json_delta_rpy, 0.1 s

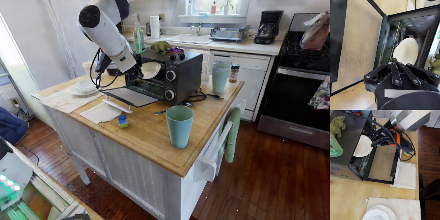R 576 -59 139, 66 10 -75, 74 12 66, 3. Camera 12 -551 413, 71 46 -54, 52 -85 -4

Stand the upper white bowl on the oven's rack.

{"arm": {"position": {"x": 7.8, "y": -1.5, "z": -2.2}, "rotation": {"roll": 0.4, "pitch": -1.6, "yaw": -0.1}, "grip": 0.00}}
